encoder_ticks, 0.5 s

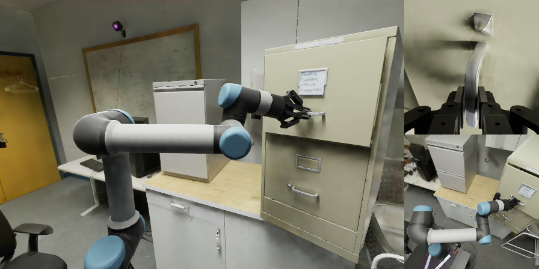R joints -242 -88 91 -166 -75 -104, 490 -489 536, 67 -69 -27, 30 -8 95, 11. Camera -253 -547 645, 82 52 -24, 53 -85 -5
-701,1046,3081,154,1200,867,11

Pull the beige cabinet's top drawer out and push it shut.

-684,1068,3059,152,1186,873,0
